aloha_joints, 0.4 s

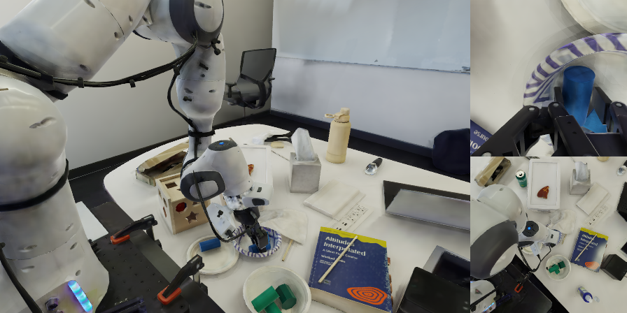R joints 5 53 2 -133 46 202 -20, 460 -65 22, 18 -21 -96, 35 93 -14, 36. Camera -21 -459 622, 63 64 -44, 70 -71 -2
[0.089, 0.923, 0.027, -2.317, 0.797, 3.519, -0.357, 0.41]

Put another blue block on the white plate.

[0.091, 0.915, 0.025, -2.322, 0.799, 3.515, -0.359, 0.41]
